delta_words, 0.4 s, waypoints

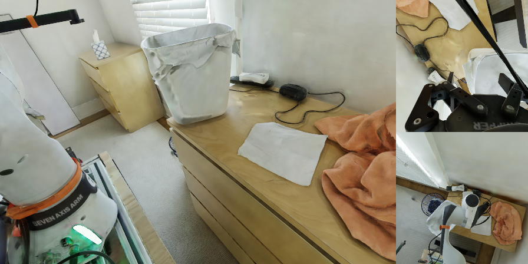R 121 29 626, -11 99 -3, -97 -12 -22, 88. Camera 423, -9 61 79, 99 15 0

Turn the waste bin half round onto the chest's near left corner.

done
